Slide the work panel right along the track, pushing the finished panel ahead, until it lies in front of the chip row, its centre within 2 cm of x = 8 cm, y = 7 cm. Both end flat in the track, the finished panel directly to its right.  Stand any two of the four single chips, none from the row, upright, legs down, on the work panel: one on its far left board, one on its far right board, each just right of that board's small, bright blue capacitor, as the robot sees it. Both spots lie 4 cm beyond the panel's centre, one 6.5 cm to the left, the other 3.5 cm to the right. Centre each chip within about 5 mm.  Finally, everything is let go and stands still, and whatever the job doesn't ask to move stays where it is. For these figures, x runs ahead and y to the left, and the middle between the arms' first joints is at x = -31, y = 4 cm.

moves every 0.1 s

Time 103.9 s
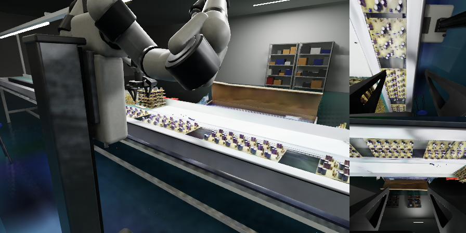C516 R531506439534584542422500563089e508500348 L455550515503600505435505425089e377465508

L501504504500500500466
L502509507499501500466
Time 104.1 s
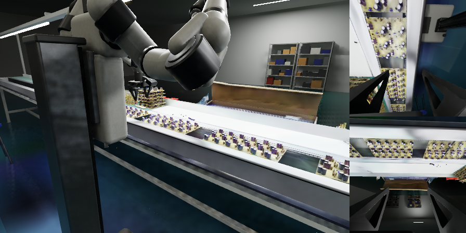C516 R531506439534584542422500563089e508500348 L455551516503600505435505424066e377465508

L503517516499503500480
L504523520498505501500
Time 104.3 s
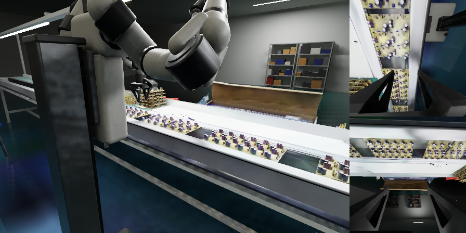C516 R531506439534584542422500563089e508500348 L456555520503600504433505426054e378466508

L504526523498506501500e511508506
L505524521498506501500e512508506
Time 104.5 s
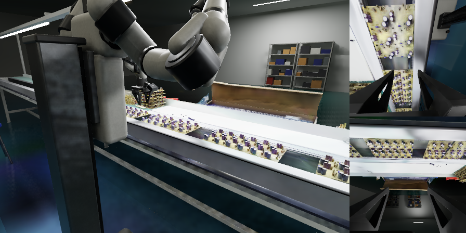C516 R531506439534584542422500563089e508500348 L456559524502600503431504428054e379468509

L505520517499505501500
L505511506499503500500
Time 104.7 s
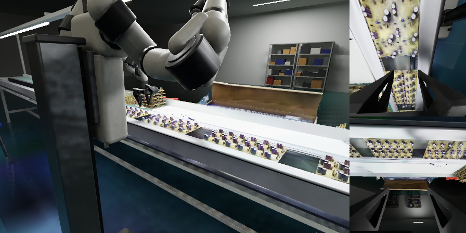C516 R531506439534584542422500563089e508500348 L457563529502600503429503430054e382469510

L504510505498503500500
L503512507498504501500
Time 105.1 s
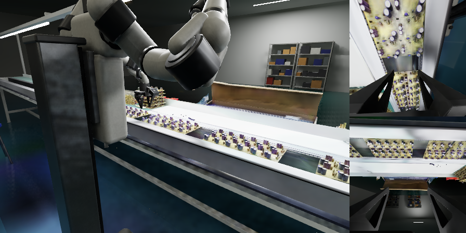C516 R531506439534584542422500563089e508500348 L458567533501600502427502432054e383472511

L503508503499502500500
L502506502
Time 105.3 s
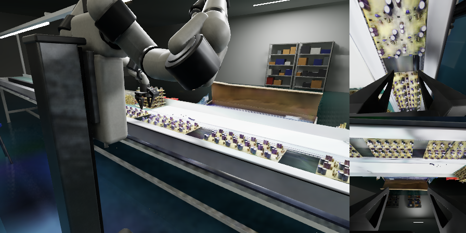C516 R531506439534584542422500563089e508500348 L458568534501600501427502432054e384473512

L502505501
L501505501
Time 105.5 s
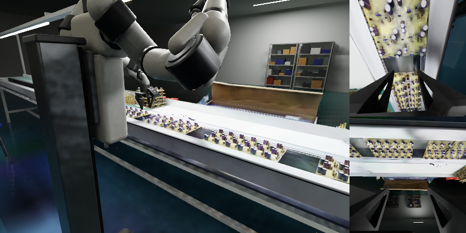C516 R531506439534584542422500563089e508500348 L458569535501600501427502432054e384473512

L501506502499502501500
L502505502
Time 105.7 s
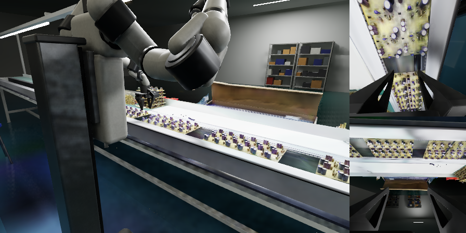C516 R531506439534584542422500563089e508500348 L458569536501600501426501432054e384474512

L502505502
L502504500
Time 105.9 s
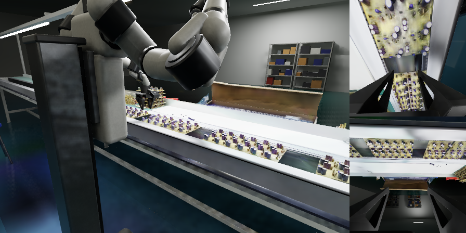C516 R531506439534584542422500563089e508500348 L458570536501600501426501433054e385474512

L501503499
L501501498
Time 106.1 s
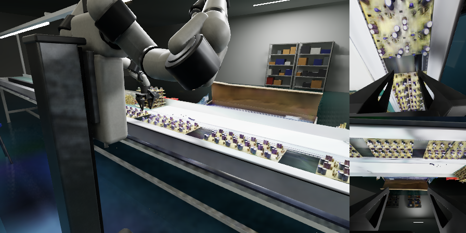C516 R531506439534584542422500563089e508500348 L458571537501600501426501433054e385475512

L501501498
L501501498
L501501498
hold
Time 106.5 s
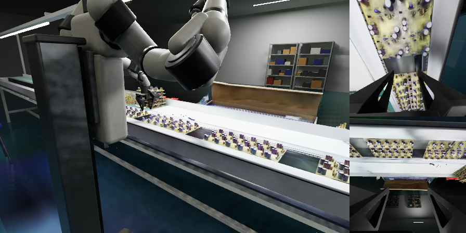C516 R531506439534584542422500563089e508500348 L459571536501600501426501433054e385475512

hold
hold
hold
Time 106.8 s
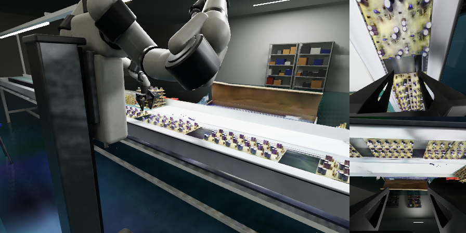C516 R531506439534584542422500563089e508500348 L459571536501600501426501433054e385475512

L499507500500500500460
L498513500500500500460
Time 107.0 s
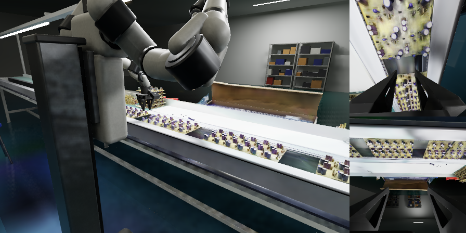C516 R531506439534584542422500563089e508500348 L459571536500600501425501433041e385475512

L497524499500500500460
L497530499500500499481
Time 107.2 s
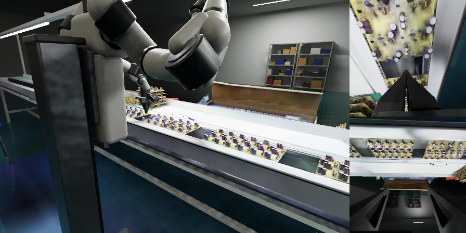C516 R531506439534584542422500563089e508500348 L458577536500600500426500433000e386479513

L499529497
L500524496
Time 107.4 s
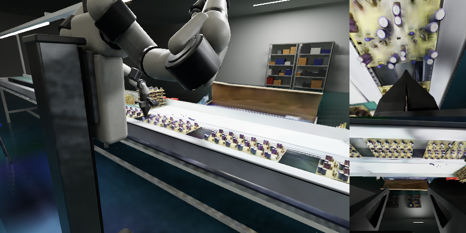C516 R531506439534584542422500563089e508500348 L457582536500600499426499433000e387481513

L509512493
L514505489
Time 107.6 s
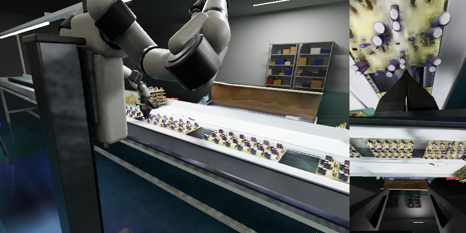C516 R531506439534584542422500563089e508500348 L459585534500600499425500433000e388484513

L520501484
L522500480
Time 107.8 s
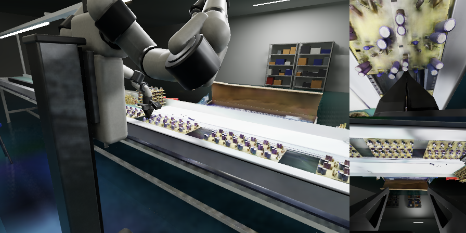C516 R531506439534584542422500563089e508500348 L461585534500600500426501432000e390485513

L527500474
L529500471
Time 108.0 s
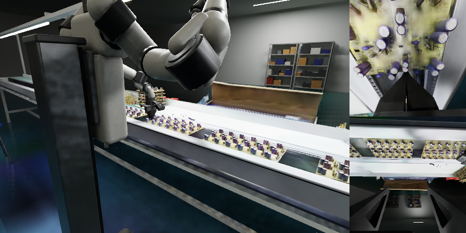C516 R531506439534584542422500563089e508500348 L467586528500600501426501432000e394488514

L529500471
L528499472
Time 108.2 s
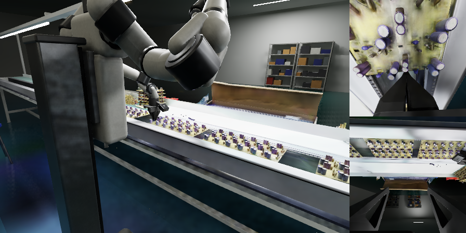C516 R531506439534584542422500563089e508500348 L472586523500600500426501432000e397490514

L523499477
L517499482
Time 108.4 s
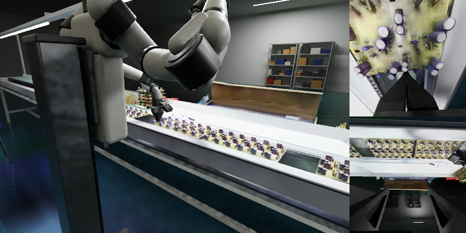C516 R531506439534584542422500563089e508500348 L476585520501600500426501433000e400492514

L507499491
L501498496
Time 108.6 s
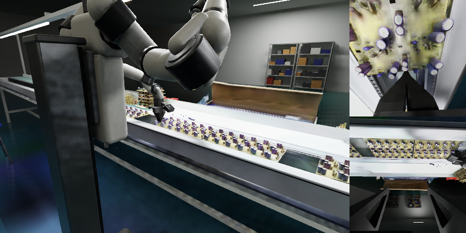C516 R531506439534584542422500563089e508500348 L479585518501600500426501433000e402493514

L497492499
L495487501
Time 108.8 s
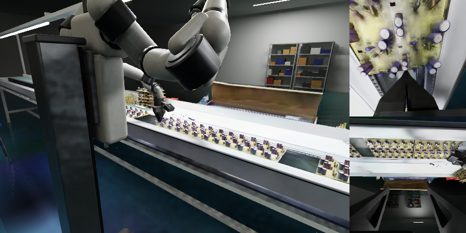C516 R531506439534584542422500563089e508500348 L479583518502600500425501434000e402492514

L497475505500501501500
L496468510501501501500
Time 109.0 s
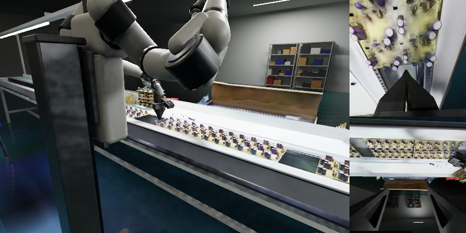C516 R531506439534584542422500563089e508500348 L479578519501600500424501434000e401488515

L511467519501505500514
L523472525500507501514
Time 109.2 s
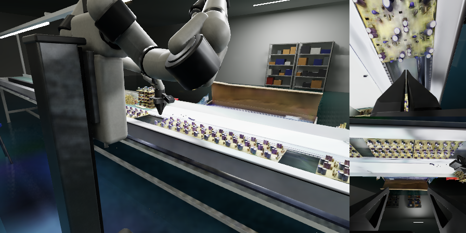C516 R531506439534584542422500563089e508500348 L480574521501600500422501437002e401485515

L525479524500506500512
L519486513500505499500
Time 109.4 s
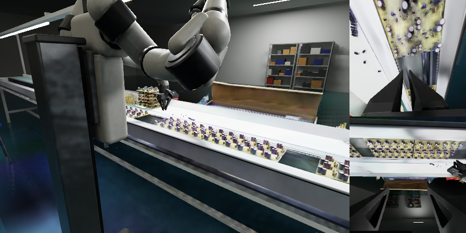C516 R531506439534584542422500563089e508500348 L486568527501600500419501441013e404483516

L512492507500503500500
L507495507501502501500
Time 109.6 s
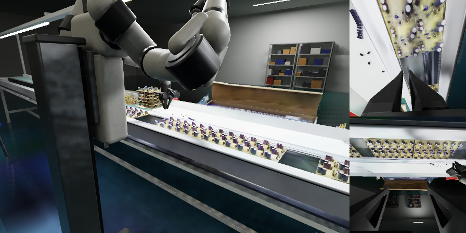C516 R531506439534584542422500563089e508500348 L487567528500600499418500442013e406483516

L508494506
L507494505
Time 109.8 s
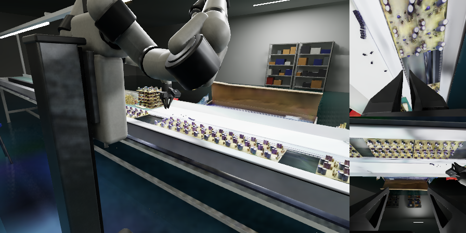C516 R531506439534584542422500563089e508500348 L489566529500600500418500443013e407483516

L505495504500501499500
L503497504
